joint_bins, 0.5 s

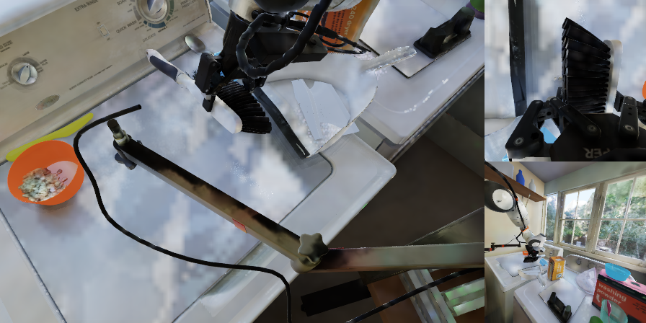R joints 22 28 23 -112 25 142 5, 495 -417 63, 39 22 -89, 87 24 44, 71. Camera 566 -62 533, -13 -44 -89, -96 28 0

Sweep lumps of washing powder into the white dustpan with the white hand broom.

119 133 134 123 142 135 111 96
